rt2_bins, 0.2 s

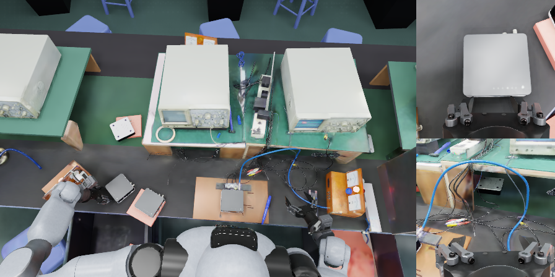R 301 -326 158, 80 22 -56, 27 -96 0, 90. L 279 564 18, 20 -20 -96, -69 -72 1, 63. Camera 29 45 1307, 42 3 -91, 6 -100 0

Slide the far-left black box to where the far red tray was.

0 128 128 128 128 128 128 0 144 116 128 128 129 112 79
